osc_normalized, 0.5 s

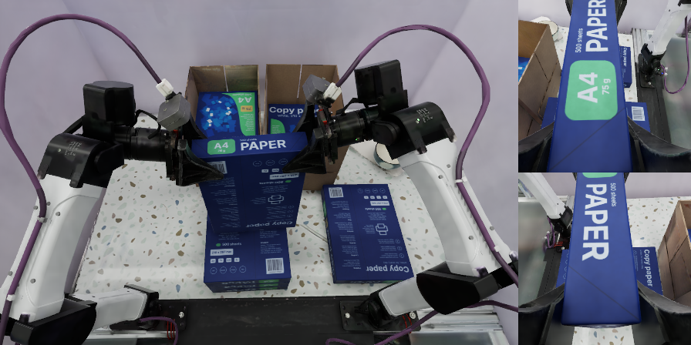R 236 -42 409, -10 97 -22, 99 8 -9, 48. L 224 85 408, 7 -97 -23, -99 -10 9, 48. Camera -80 -1 851, 54 1 -84, 0 -100 -2

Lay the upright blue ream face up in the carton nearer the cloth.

[-0.078, -0.118, 0.183, 0.009, -0.082, -0.104, 0.87, -0.028, -0.119, 0.201, -0.002, -0.090, -0.106, 0.84]
